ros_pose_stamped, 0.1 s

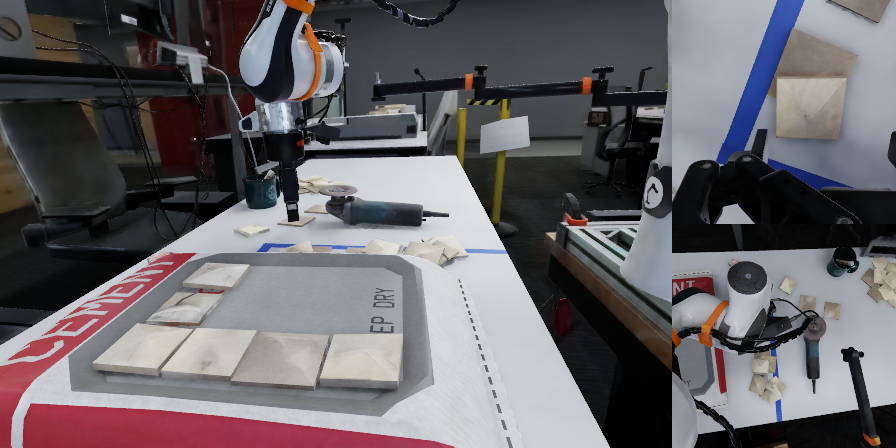R 565 -215 90, -3 2 -100, -37 93 3, 88. Camera 307 488 310, 22 -92 -31, -97 -22 -6
pose: {position: {x: 0.5647, y: -0.2152, z: 0.0895}, orientation: {x: 0.187, y: -0.982, z: -0.011, w: 0.015}}
gripper: {position: 0.0881}

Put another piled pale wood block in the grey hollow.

pose: {position: {x: 0.5696, y: -0.2165, z: 0.0854}, orientation: {x: 0.189, y: -0.982, z: -0.012, w: 0.009}}
gripper: {position: 0.0882}
